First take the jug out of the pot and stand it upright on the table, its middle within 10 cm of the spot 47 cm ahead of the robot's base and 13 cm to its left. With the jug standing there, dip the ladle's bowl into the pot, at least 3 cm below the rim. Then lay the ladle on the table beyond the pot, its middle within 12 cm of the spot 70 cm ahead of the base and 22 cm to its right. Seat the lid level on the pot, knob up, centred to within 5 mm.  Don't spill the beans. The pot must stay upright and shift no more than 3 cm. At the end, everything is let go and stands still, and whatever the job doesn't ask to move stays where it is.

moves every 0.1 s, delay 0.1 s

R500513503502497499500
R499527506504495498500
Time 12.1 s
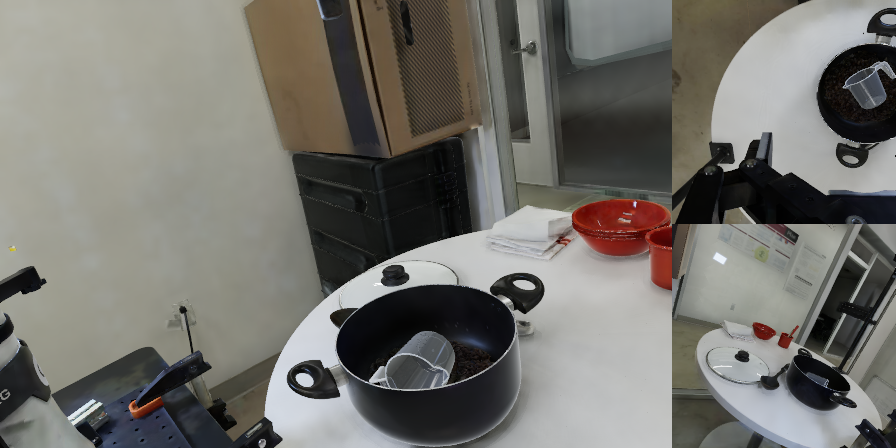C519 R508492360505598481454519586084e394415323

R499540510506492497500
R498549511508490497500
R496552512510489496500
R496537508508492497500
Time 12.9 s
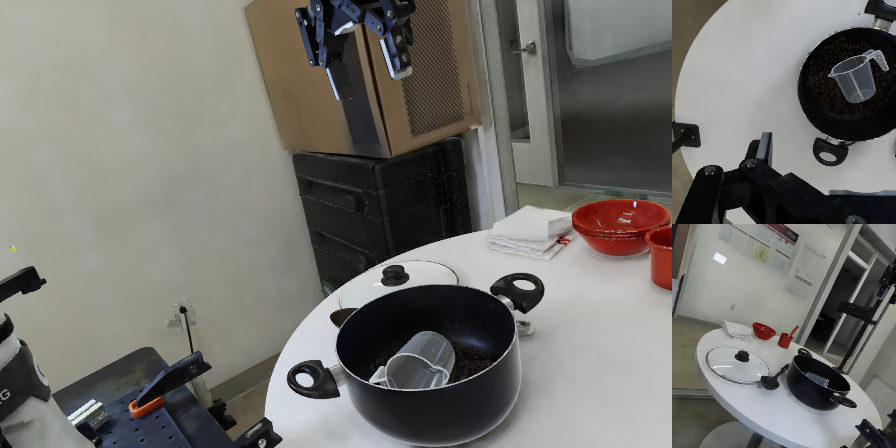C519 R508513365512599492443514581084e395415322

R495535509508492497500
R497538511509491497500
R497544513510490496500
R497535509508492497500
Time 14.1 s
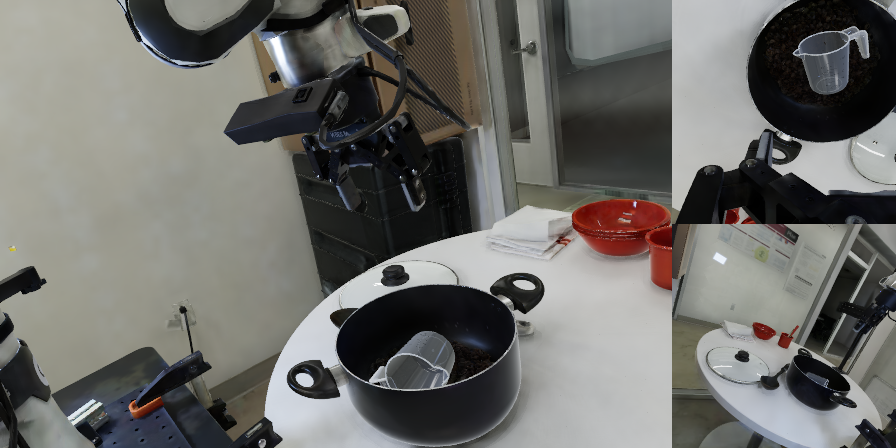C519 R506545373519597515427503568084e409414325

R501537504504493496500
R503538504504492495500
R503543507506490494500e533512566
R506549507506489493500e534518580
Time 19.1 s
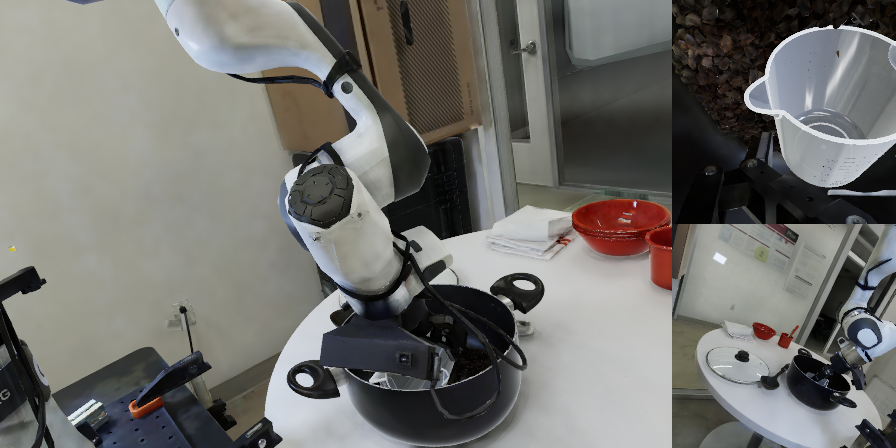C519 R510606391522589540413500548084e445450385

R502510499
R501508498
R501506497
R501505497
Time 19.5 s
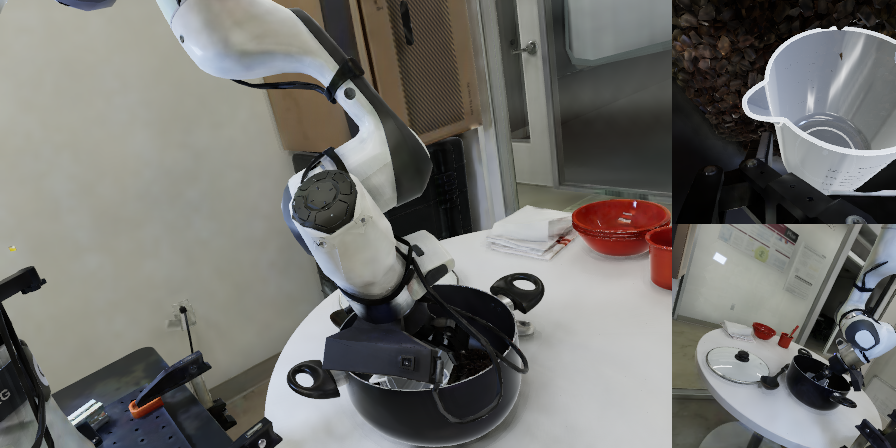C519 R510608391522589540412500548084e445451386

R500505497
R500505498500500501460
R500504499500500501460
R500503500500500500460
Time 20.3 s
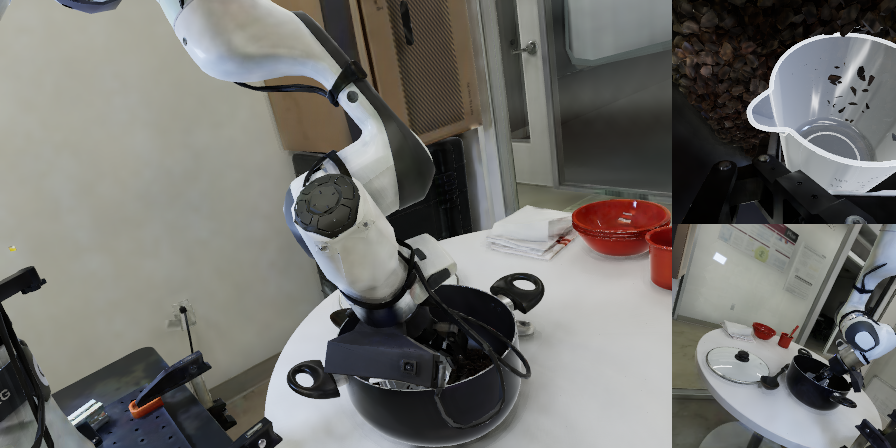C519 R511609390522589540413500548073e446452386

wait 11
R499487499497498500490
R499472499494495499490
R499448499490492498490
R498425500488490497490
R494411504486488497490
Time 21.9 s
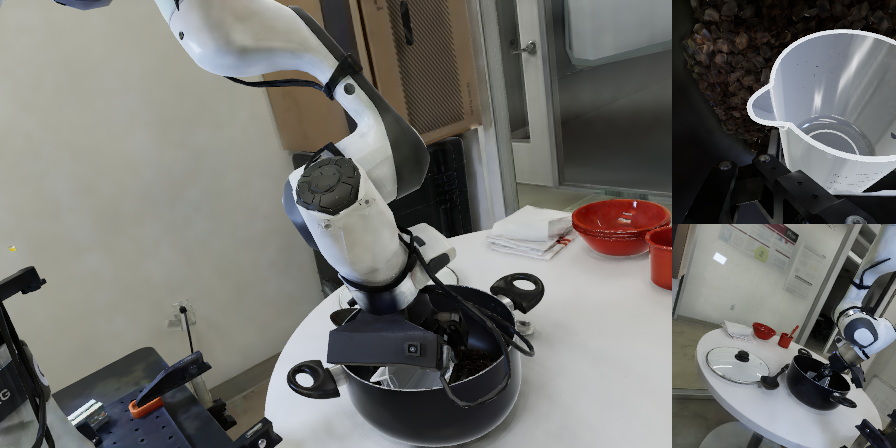C519 R512605390522592533410506543068e443449385

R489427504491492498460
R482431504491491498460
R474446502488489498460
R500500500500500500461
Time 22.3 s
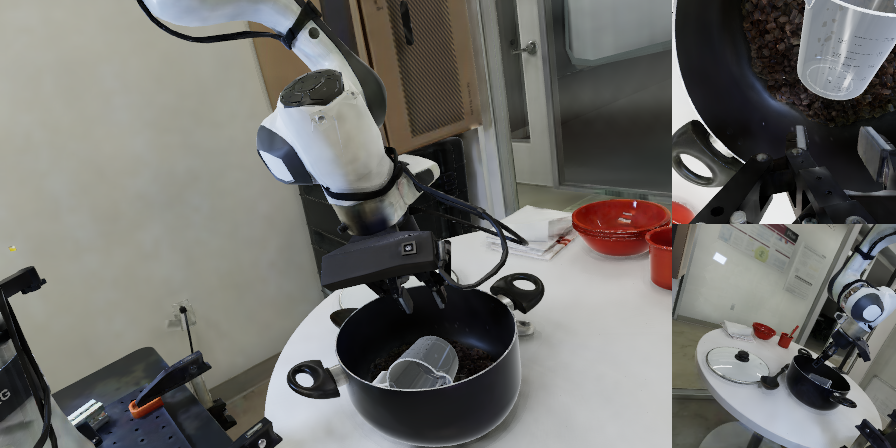C519 R513586392523595522406516531034e434437379

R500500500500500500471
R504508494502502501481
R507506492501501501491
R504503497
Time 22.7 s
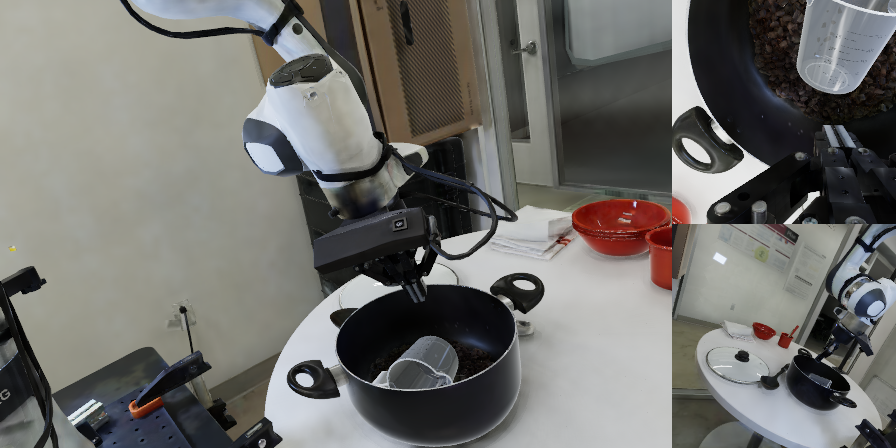C519 R512583393524595519406518528000e432434378

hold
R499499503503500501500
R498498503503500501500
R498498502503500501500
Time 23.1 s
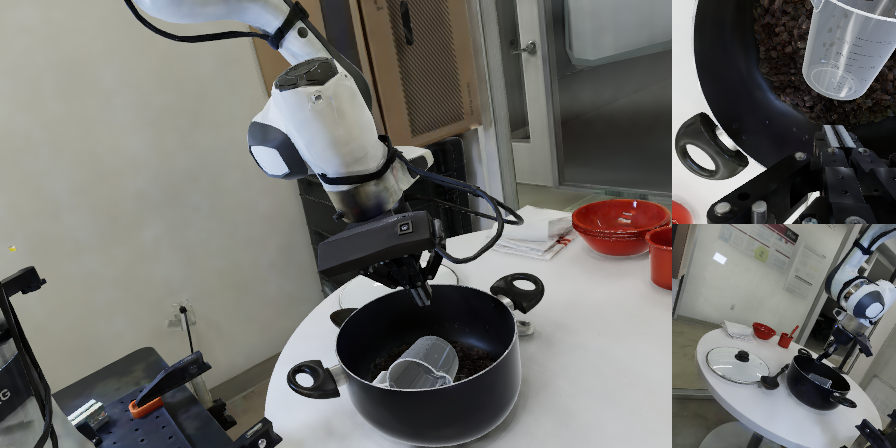C519 R513585392524595518406518528000e433436379

R499498501
R499497500
R499497500
R499496501
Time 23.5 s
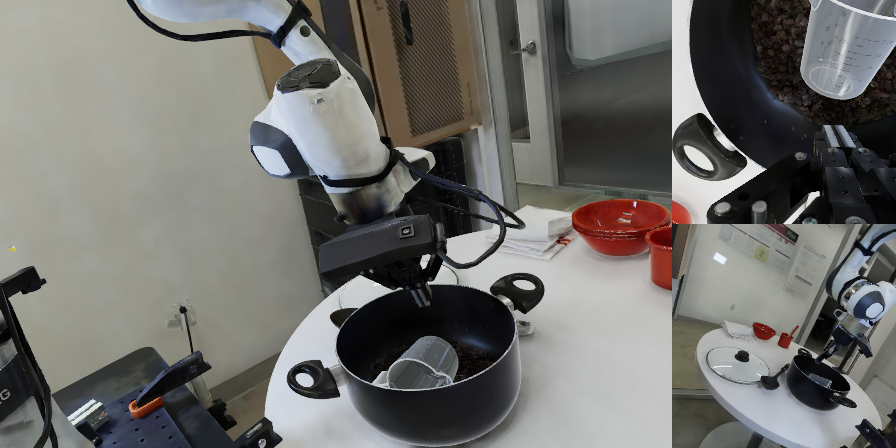C519 R513585392523595520406517529000e433436378

R499496501
R498497501
R498498500
R498499499
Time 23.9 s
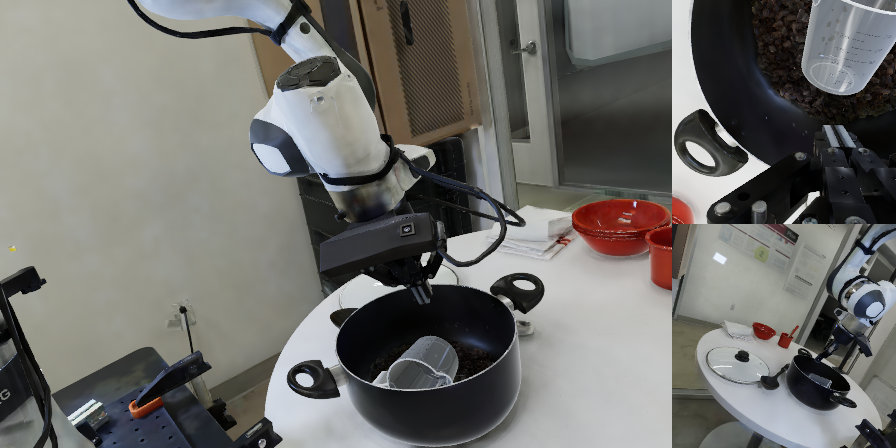C519 R513584392524595521406517529000e433435378

R497500498
R497501498
R498501498
hold
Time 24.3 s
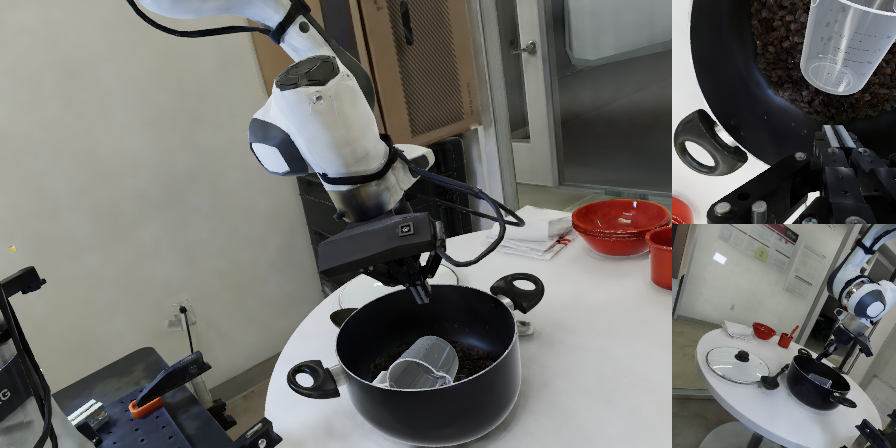C519 R513584392523595521406517529000e433435377

hold
hold
hold
R499502498501501500540
R497505495503502501540
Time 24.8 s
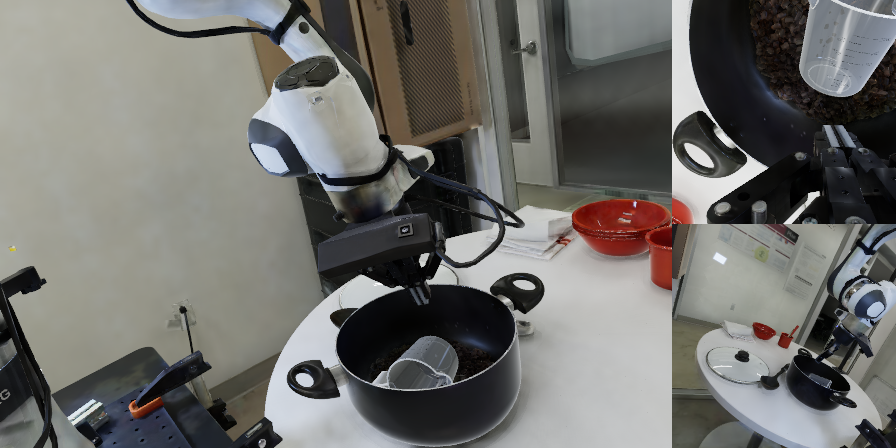C519 R513584392523595521406517529001e433435377

R495510491506504502540
R495514487508506503540
R497516483509507503540
R498517482509508502540
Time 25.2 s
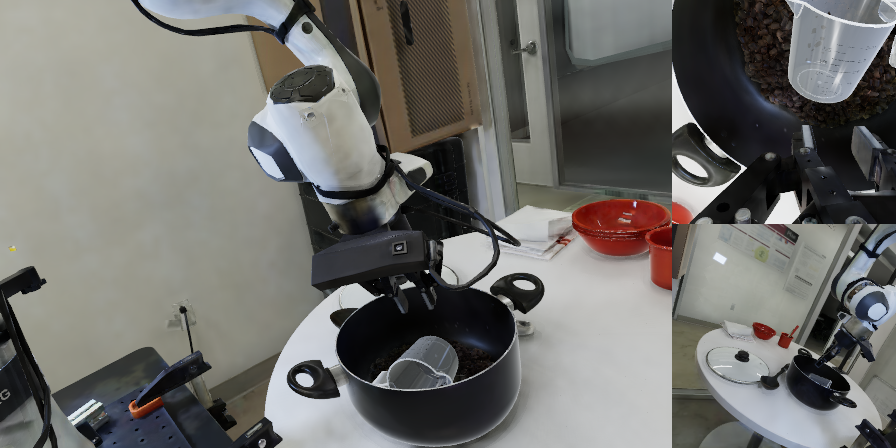C519 R510586391522594525407513533035e434435377

R498519482509508502540
R498521482509508502535
R498523483508508503526
R498525482507508503516
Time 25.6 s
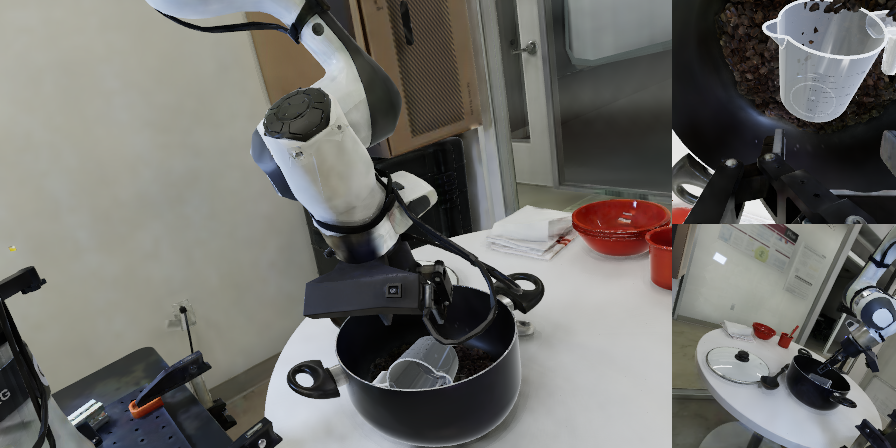C519 R508590386522591534409506542072e438436375

R500527486506507502507
R502529490504505502500
R505530495502503501500
R507531499
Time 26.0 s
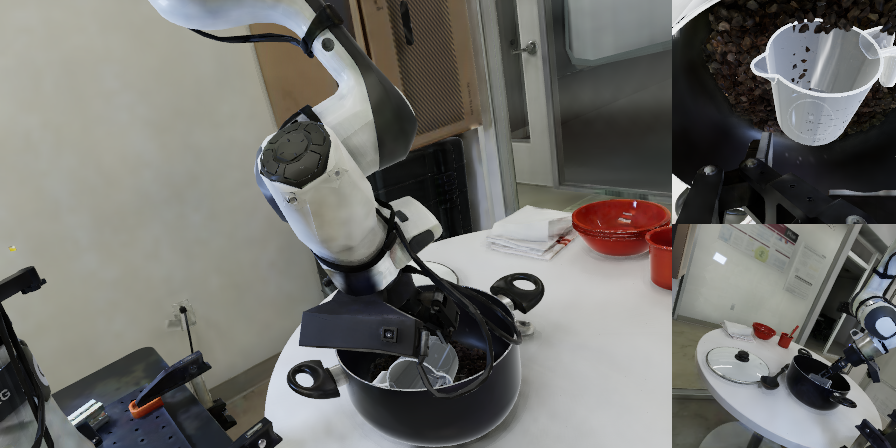C519 R507595384522589540412500548084e441438376

R510531503
R511531505
R510528503
R510526501
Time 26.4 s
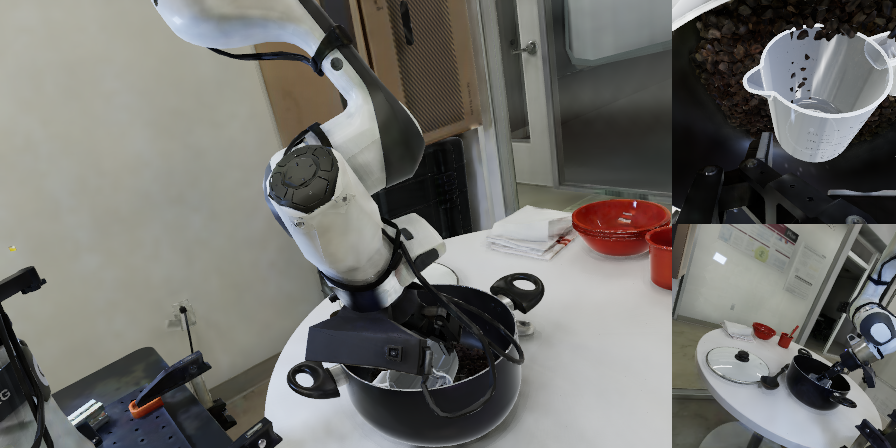C519 R508600385522588541412500548084e443443379

R509524500
R509522500
R508521499
R507521499
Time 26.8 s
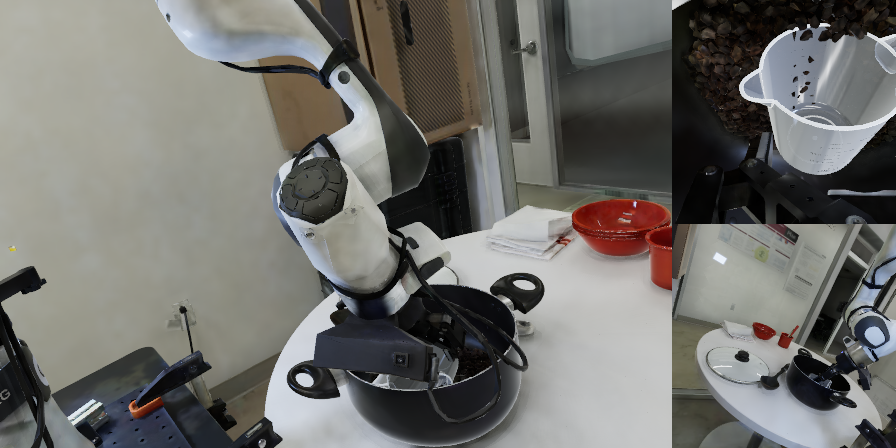C519 R509603387522589541412500548084e445446382

R507521499
R506519499
R506517498
R505515497
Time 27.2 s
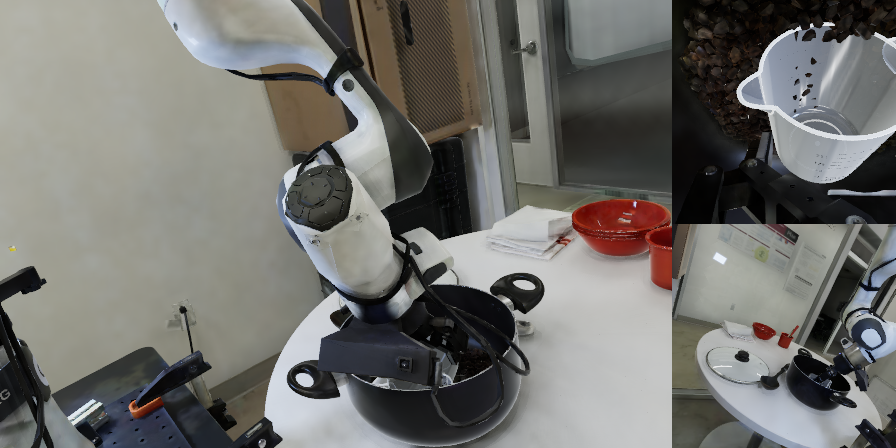C519 R509606388522589541412500548084e445448383

R504513496
R504512496
R504512496
R503511496
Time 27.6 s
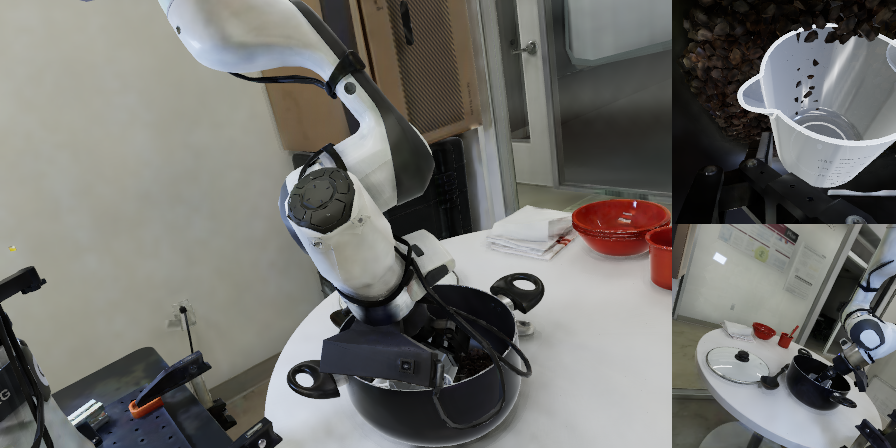C519 R510607388522589540412500548084e446449384

R502509497499501501460
R501505499499501500460
R501501500500500500460
R500499501500500500460
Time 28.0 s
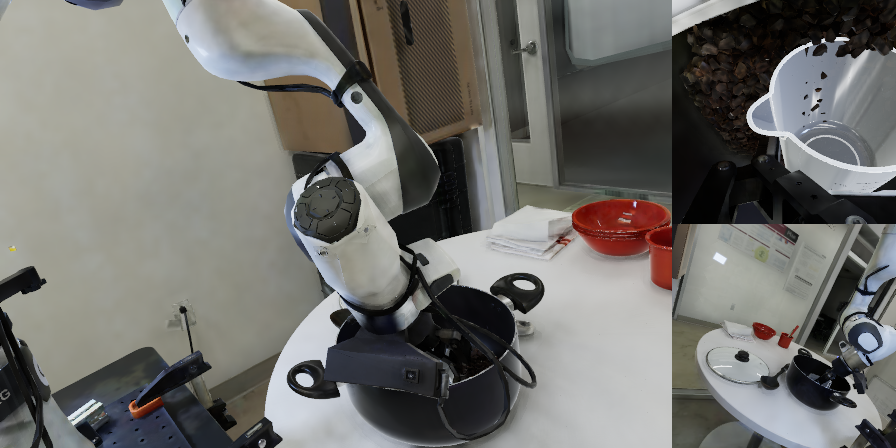C519 R511609387522589539413500549074e447452385

R499500500500500500460
R499500500500500500460
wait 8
R499485500497498500490
R499470500494495499490
R499446499489492498490
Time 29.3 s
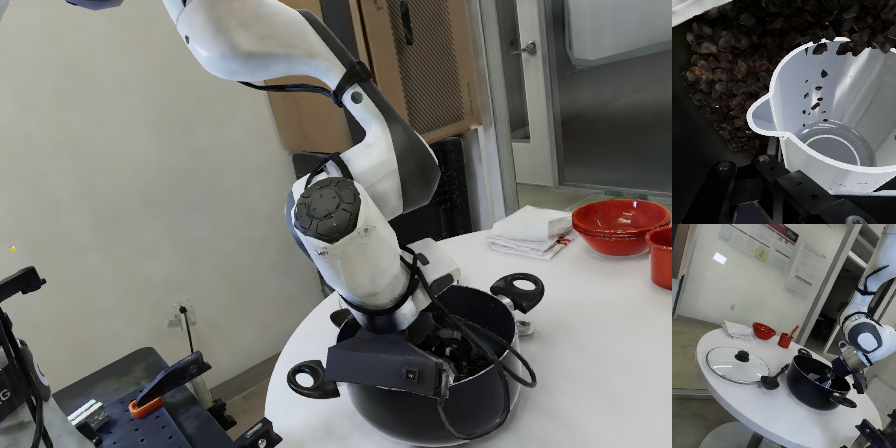C519 R511609387522589539413501548073e447451384

R499423499486489497490
R494411503484488496490
R492428504489492497490
R486431505489491497490
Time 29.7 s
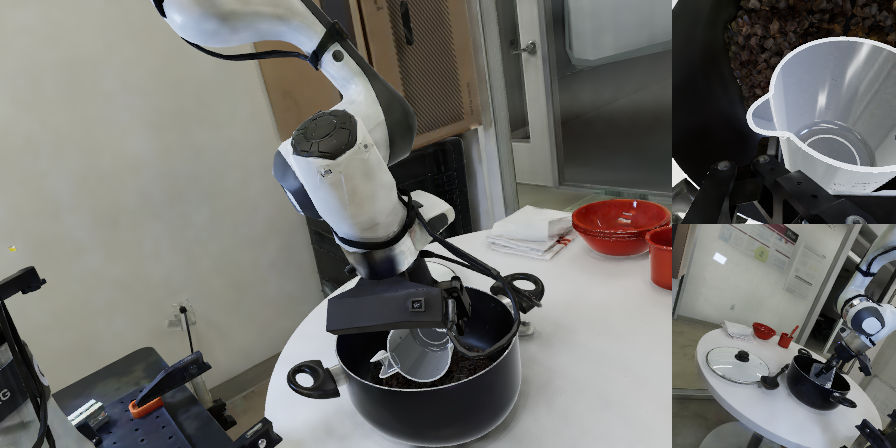C519 R512594387521594528408510537073e439442381

R480445503485489497490
R478452504481487496490
R474461510480486494490
R471470515480485493490
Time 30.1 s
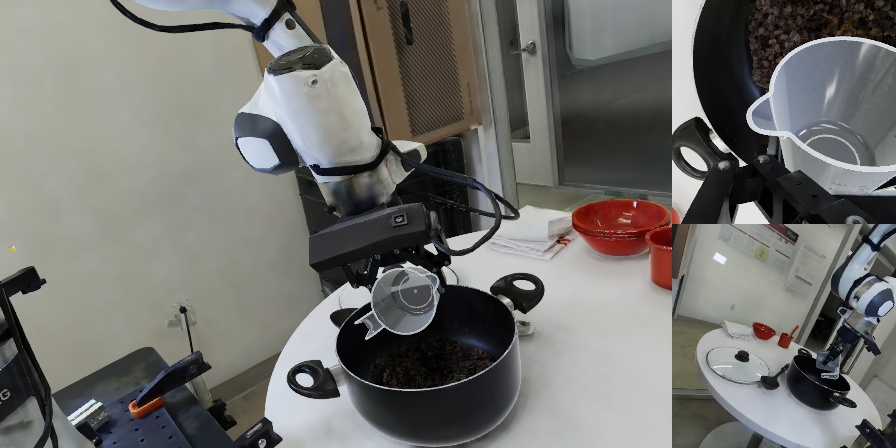C519 R509581389521597515404517522073e429431374

R469479515480485493490
R470486515480485492490
R473492514479485492490
R476497514478485491490
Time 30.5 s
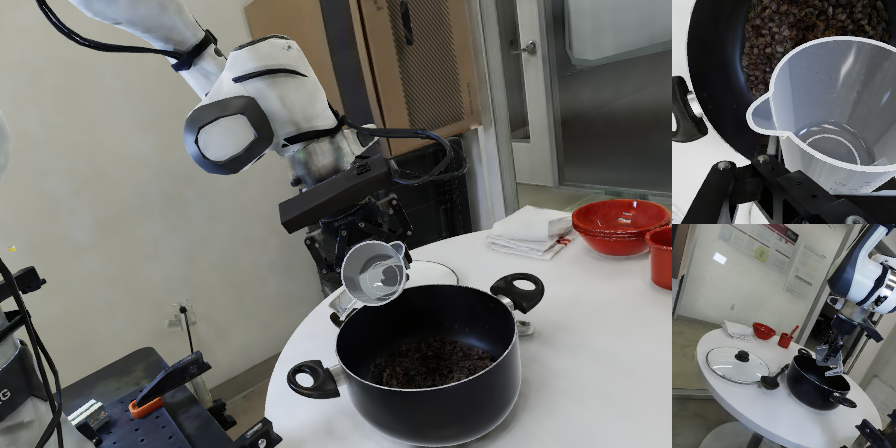C519 R499575394524597500403524500073e414429377

R480501514477485491490
R483503514476484490490e428538535
R485503514476484490490e429542530
R486503516476484489490
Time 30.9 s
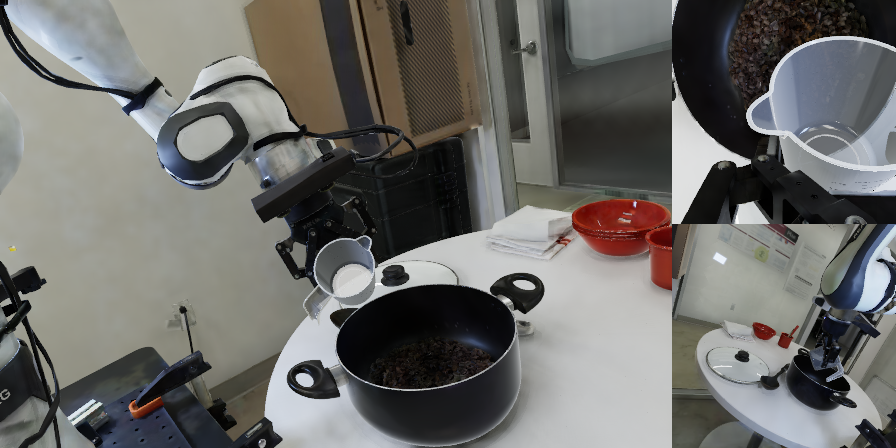C519 R490577399529595487406526480073e397435384

R487503519477484489490
R488503521477484489490
R487505522477484489490
R487507522478484489490
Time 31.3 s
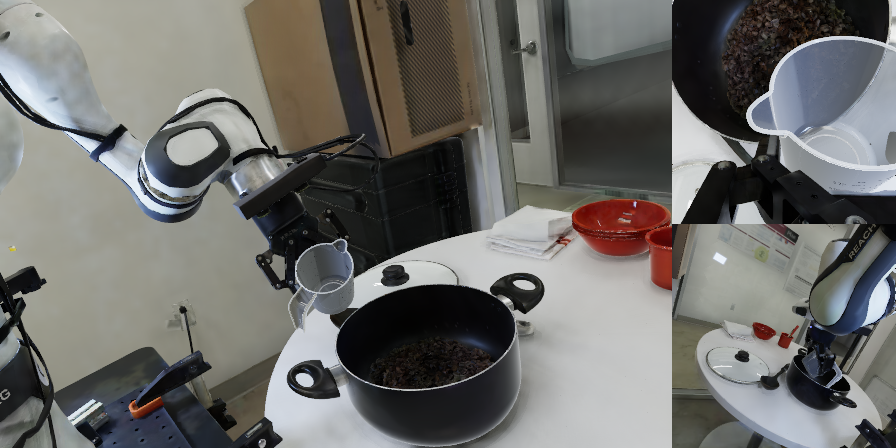C519 R481581403539587470414523454073e376448390

R486512524478484489490
R485516524478483489490
R485522524479483489490e464553504
R485527525479483489490e469554503
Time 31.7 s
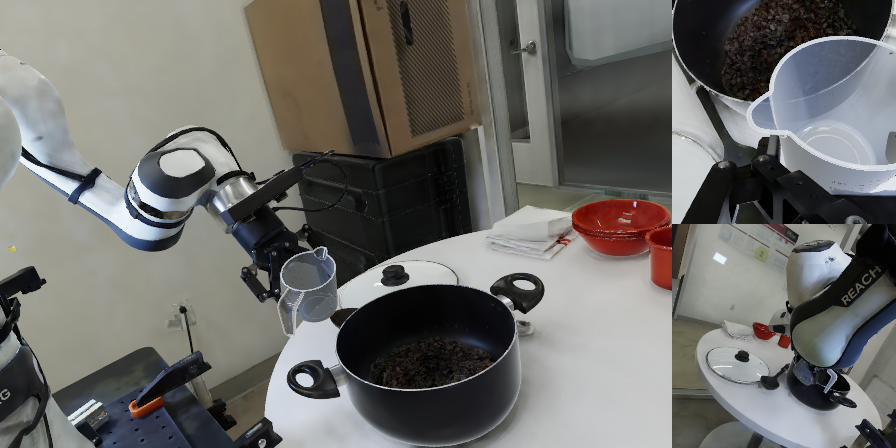C519 R474585407549578461424517438073e363460391

R491519520485488490490
R493523519487490491490
R494526519488490491490
R493528519489490492490
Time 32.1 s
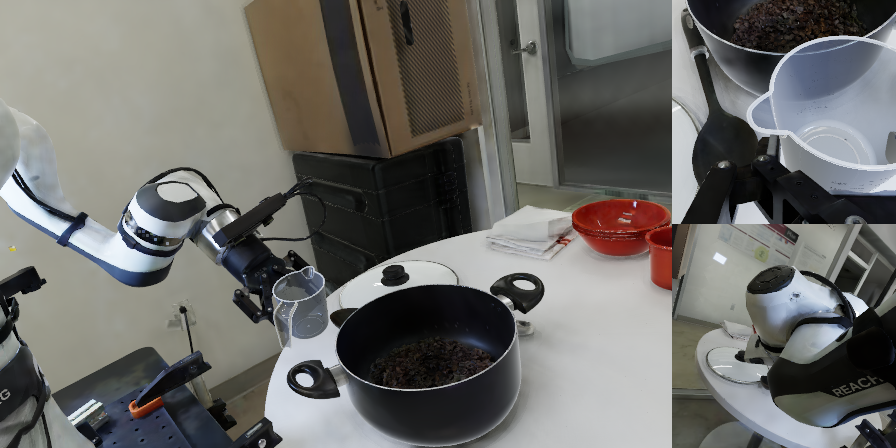C519 R468595411560566456436507423073e356474392

R494529518491491493490
R500500500500500500490
R500500500
R501491498
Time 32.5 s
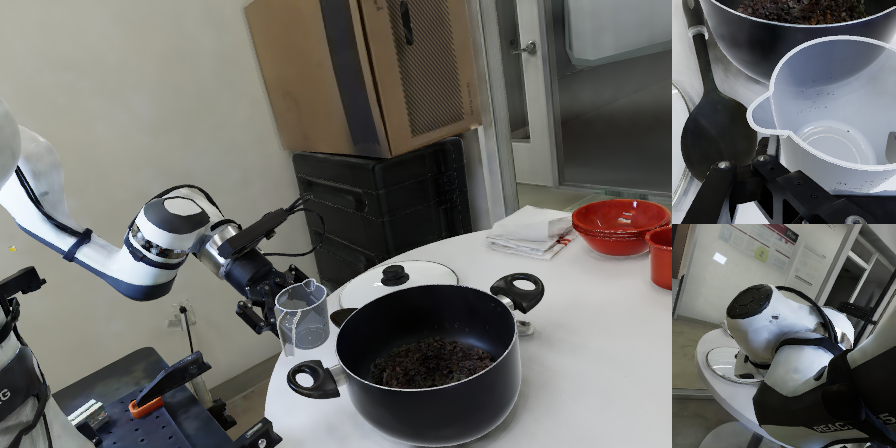C519 R468600412562563454439502421073e356479394

R499490500
R498491503
R498491505
R498492506
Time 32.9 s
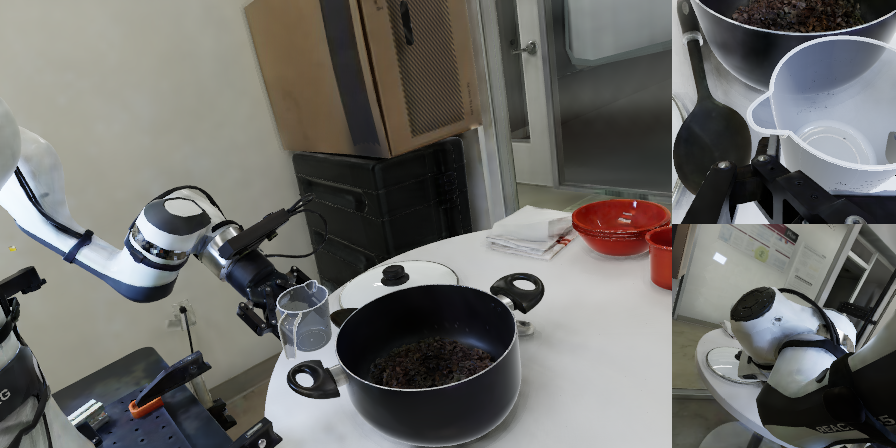C519 R469599411562563453438502421073e356480394

R498492506
R498492506e508482500
R497493505e518471504
R497495504e529462508
R497498503e540456511
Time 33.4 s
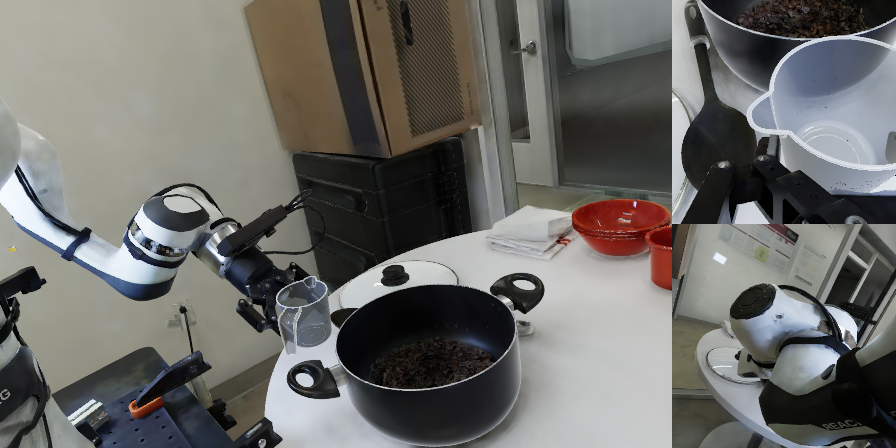C519 R469597412564562454439503420073e357477394

R496502501502502503490e547455513
R497503501502502503490e550458512
R498502501e549463510
Re546469507
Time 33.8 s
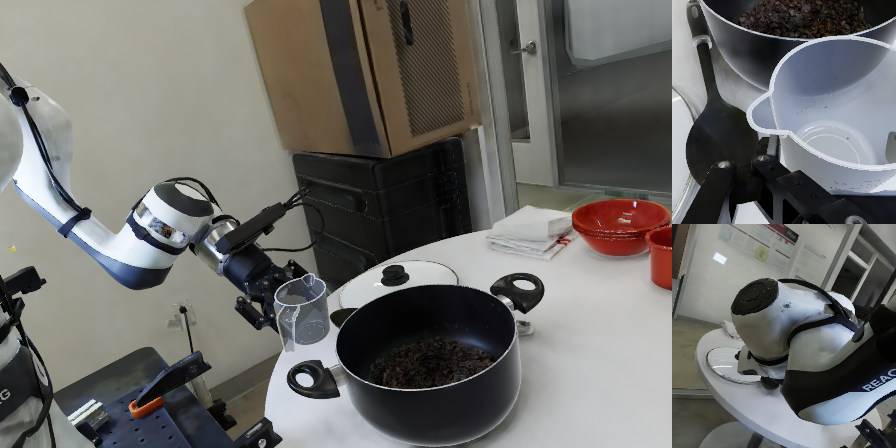C519 R468597412562564454439503421073e368466397

R499501499e542474504
R499501497e540479503
R501500496497500498490e540482502
R502499496497500497490e542483501
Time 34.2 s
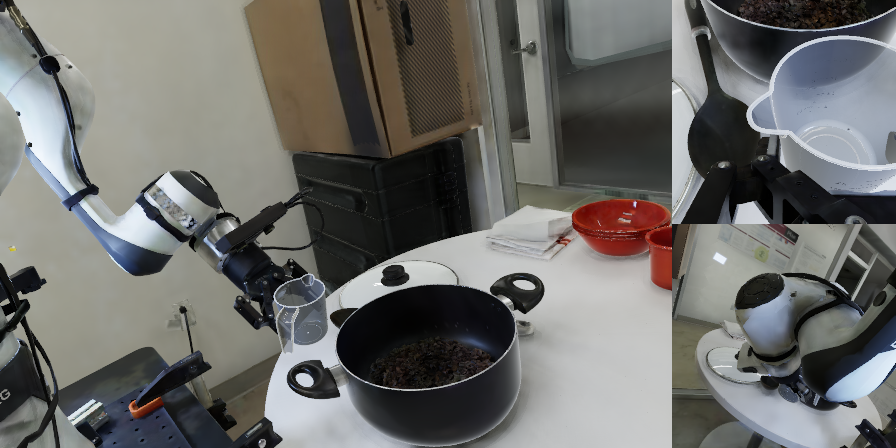C519 R467598413561566456438504421073e382456398

R504498499497500498490e546484500
R505498501e546485499
R505498502
R503499501
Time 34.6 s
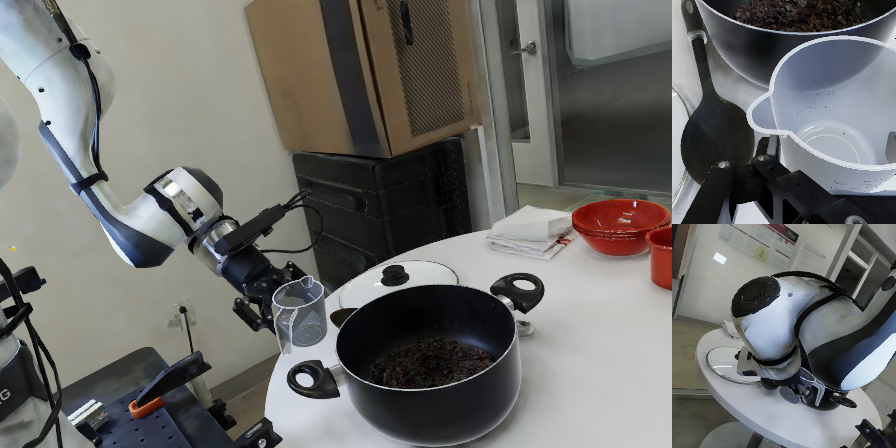C519 R467598412561564454438503421073e392452398

hold
R498502498
R497503498
R499502498
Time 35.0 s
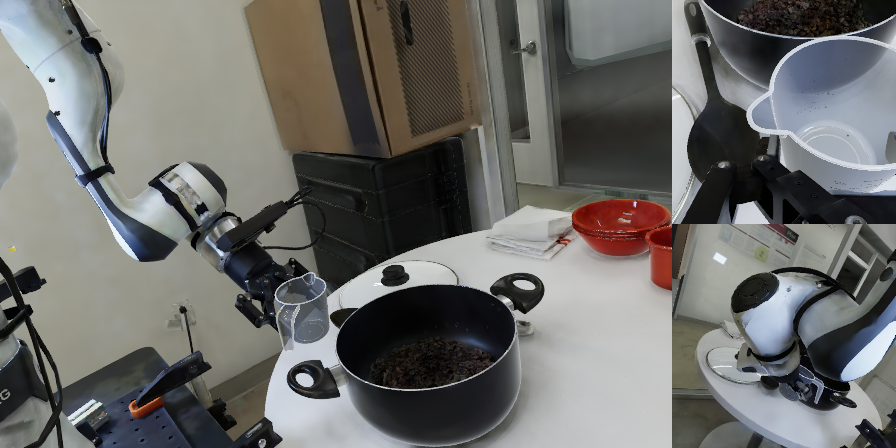C519 R468597413561564454438503422073e398450398

R501501497
R502501497
R502501498
R502501498
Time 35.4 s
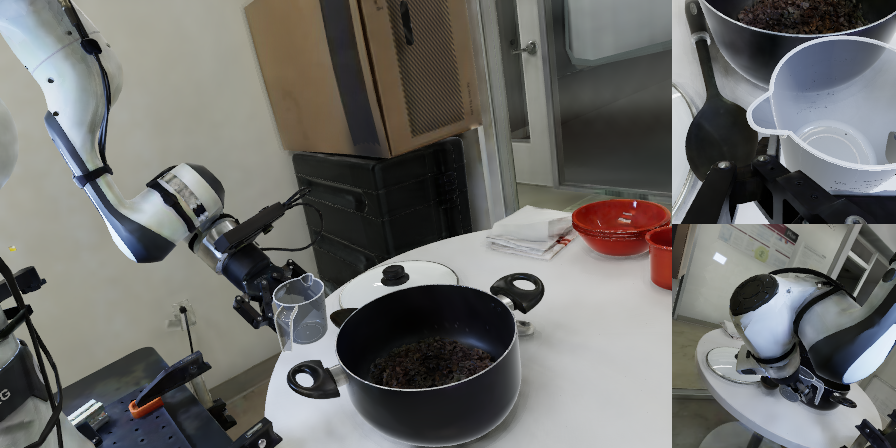C519 R467597413562564454439503421073e397450398

R502501499
R502501499
R502501500
hold
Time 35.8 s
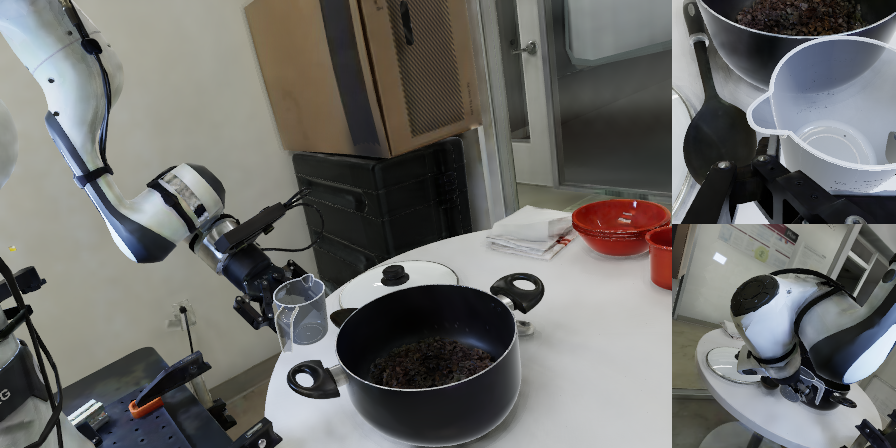C519 R468597412562564454438503421073e398450398

hold
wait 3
R499503503500499499490
R498505505499497498490
R497507507498497498490
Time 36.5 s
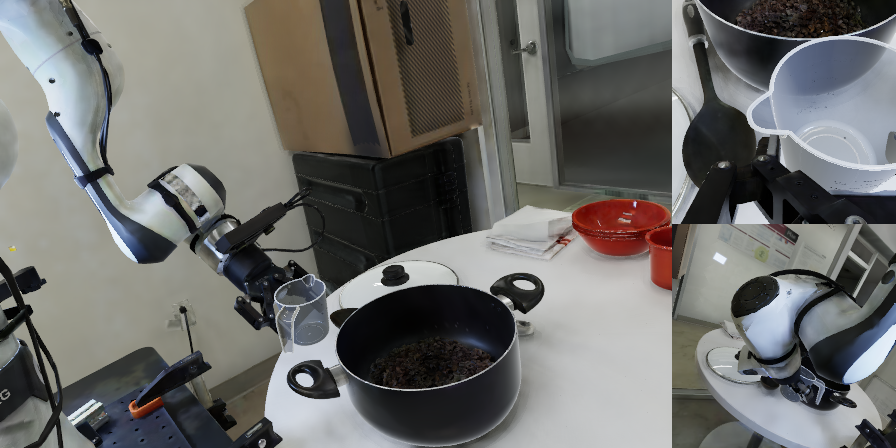C519 R468597412562563454438502421073e397450398

R495508509498496497490
R495508509498497497490
R495508509498497497490
R496508508497497496490
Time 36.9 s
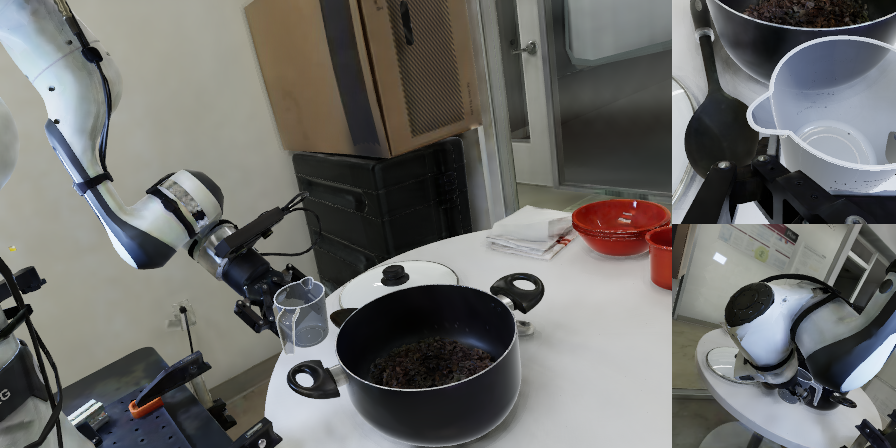C519 R468599413564562455441502419073e396452399

R496508508497497496490
R496508508497497496490
R496508508497497496490
R496507507497497496490
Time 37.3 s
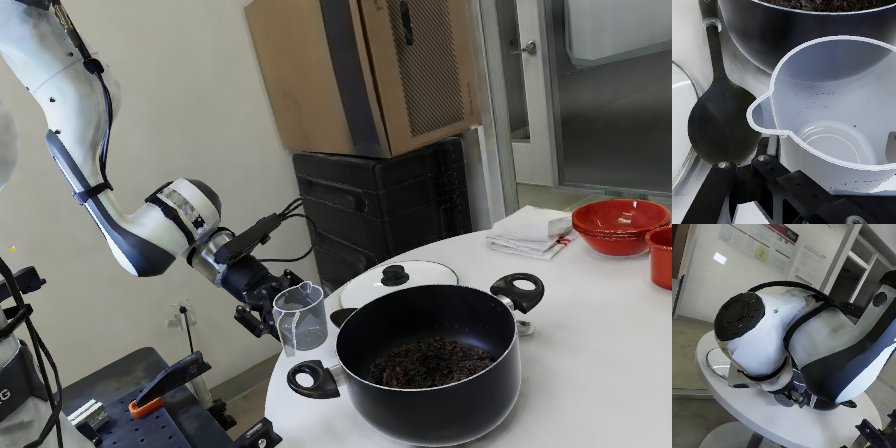C519 R466602415567560456444501417073e394456401

R496507507497498495490
R496505506497498496490
R497506505498499496490
R498507504498499497490
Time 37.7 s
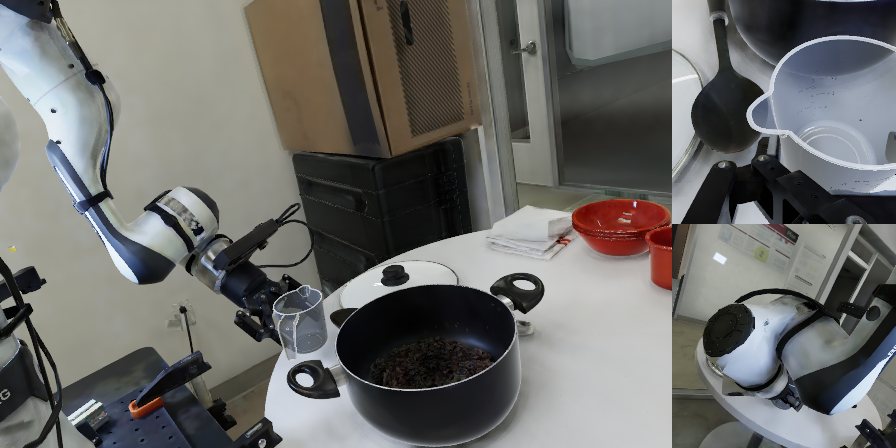C519 R466604417569558457446501416073e392459403

R498508503498500497490
R498509502
R497509502
R497510502
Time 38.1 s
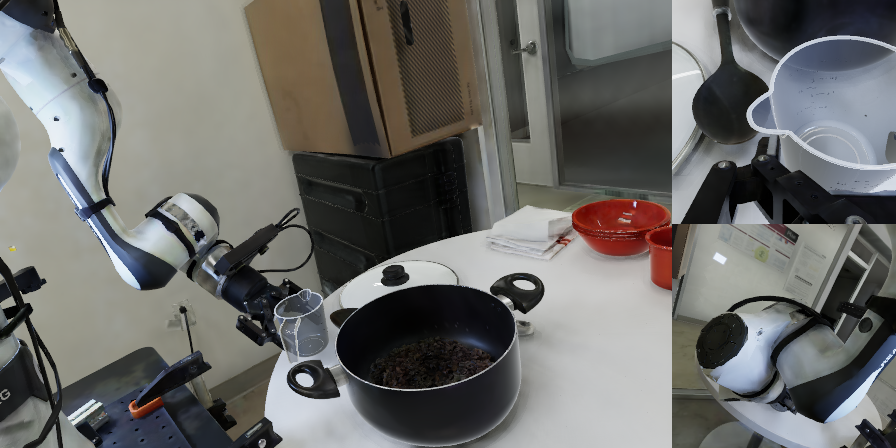C519 R466606417570557457447501415073e391462404

R497508501
R497509501
R497509500
R497510500
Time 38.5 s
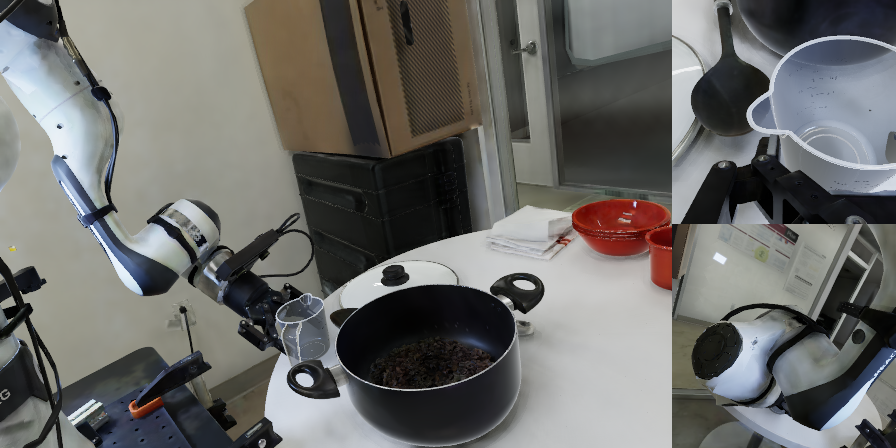C519 R466608418571556457448501415073e391465405

R497510500
R497511500
R496512500
R496511500
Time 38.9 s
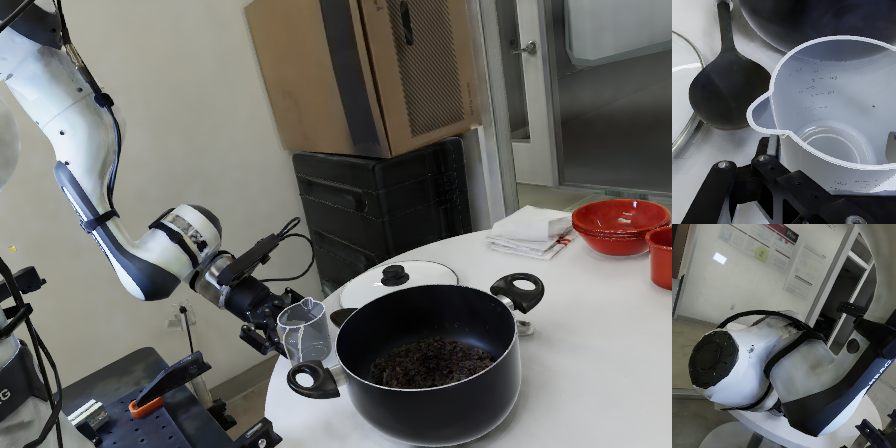C519 R466611418572555457448501414073e390467406

R496509500
R496506500
R496504499
R496503499
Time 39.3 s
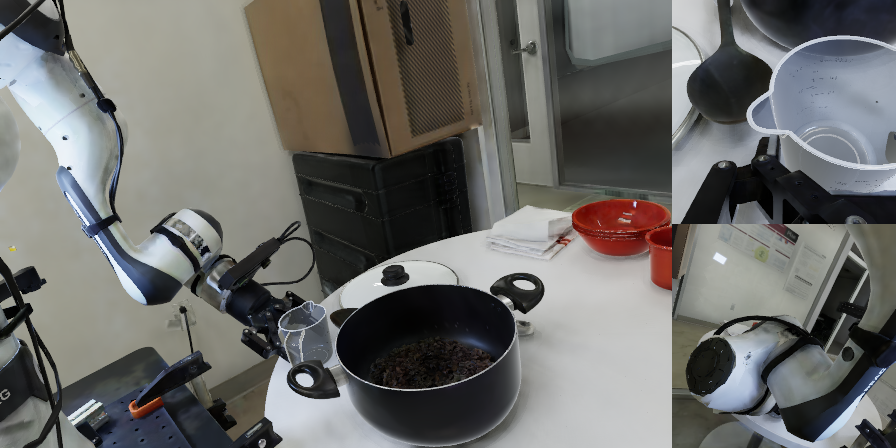C519 R466612418572555457449501414073e390469406

R496503499
R496503499
R496503499
R496503499
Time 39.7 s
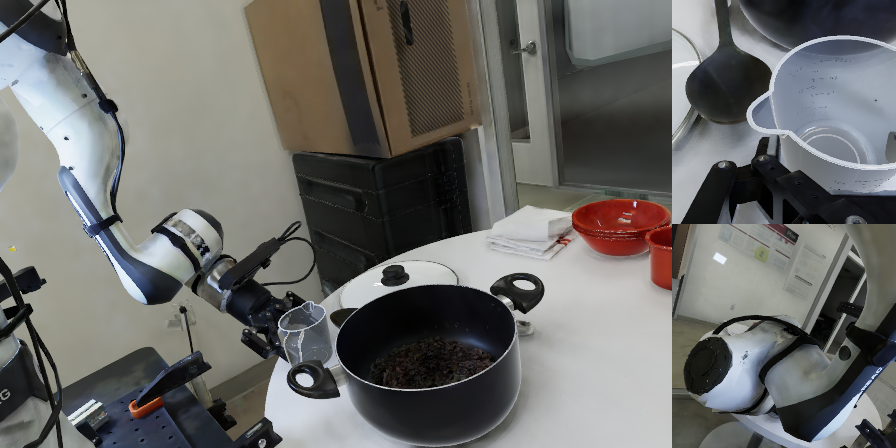C519 R466612418572554456447501415073e391469406

R497503499
R497503499
R497503499
R497503499500499501514
R497503499500499501511
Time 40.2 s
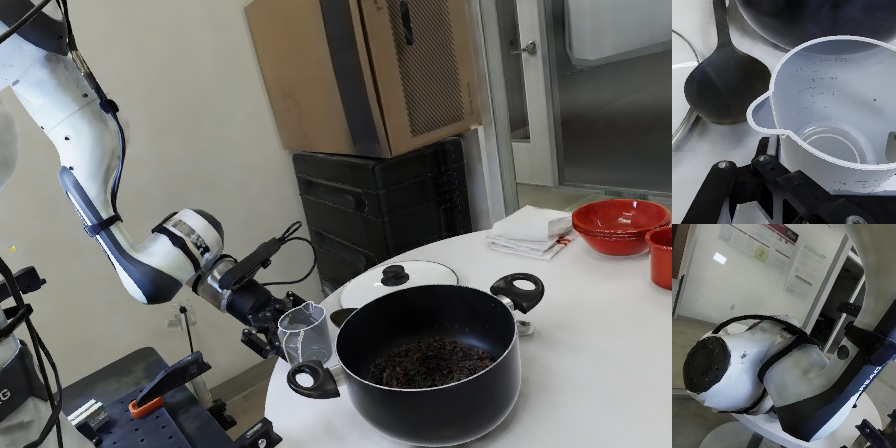C519 R466612418571554456447501415073e391469406

R497503499500499501511
R498502500500499501506
hold
R503499501
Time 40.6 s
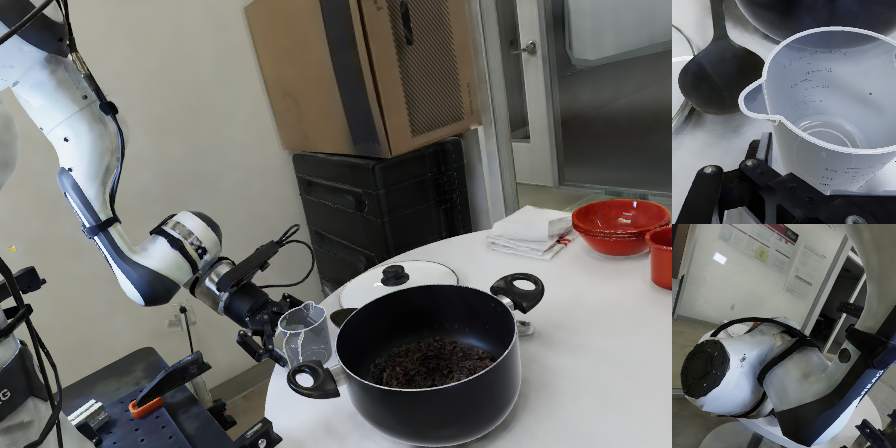C519 R464613417571555456447500415084e391469407

R503499501
R503499501
R502499500
R502499500
hold
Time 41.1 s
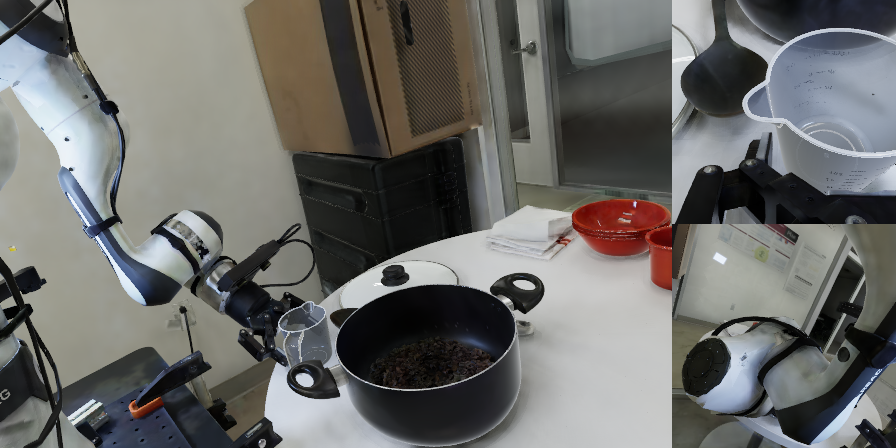C519 R465613418571555456447501415084e391469407

R493494503501500503500
R486489507503500506500
R475480514506500510500
R466470518508500514500
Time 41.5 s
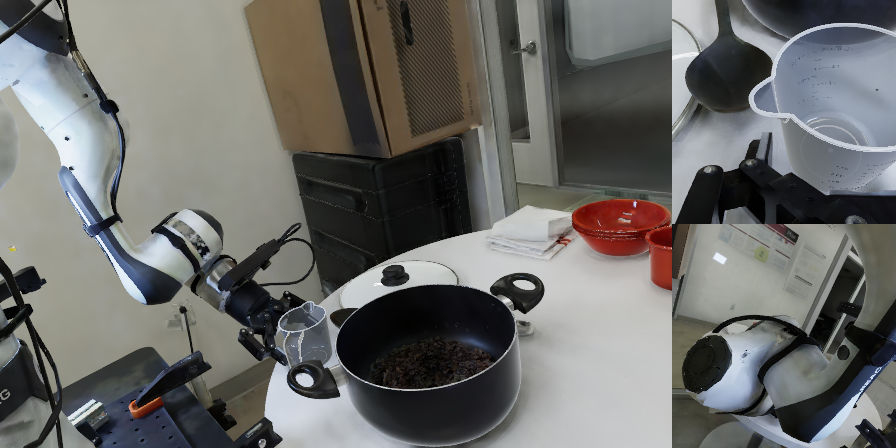C519 R464613419570558458447502415084e391467406

R465453515506499516500
R468439510504498516500
R484430502501496516495
R498426497499495516495
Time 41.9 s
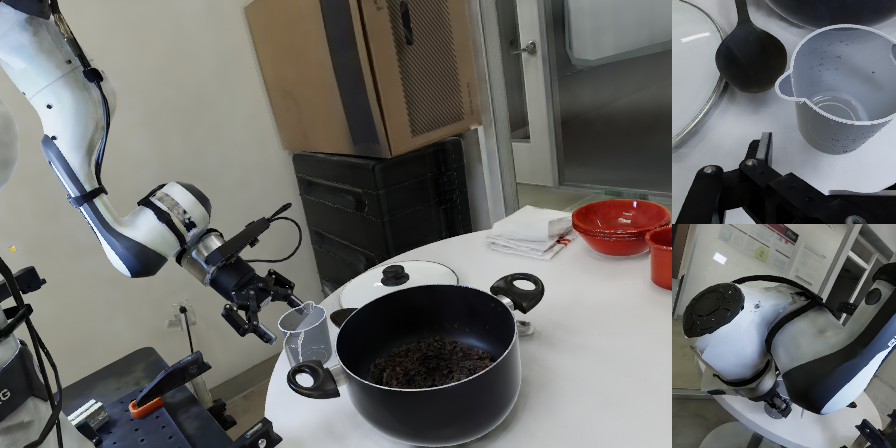C519 R457604426564568463449502414083e394455400

R518445493497494514483
R533464491496494513486
R538482492496493511489
R541498495496493509485
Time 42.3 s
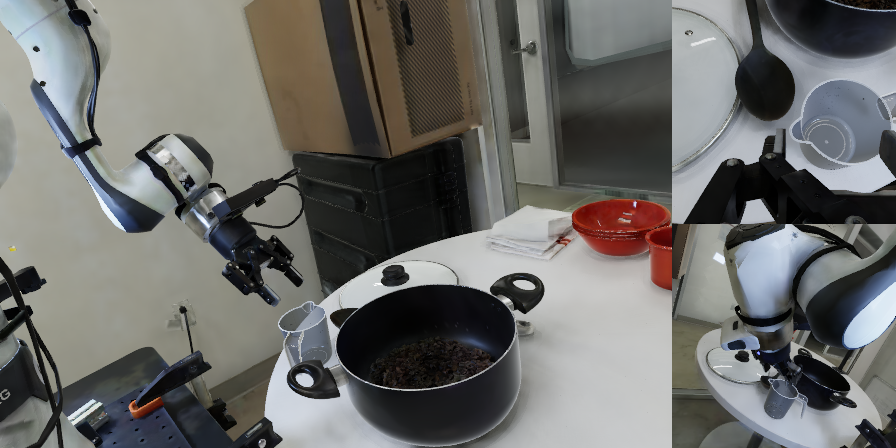C519 R461590427557575465452495412066e400441391

R542506499497492508486
R542509502497492507489
R545512506497491507485
R547514508497491506487
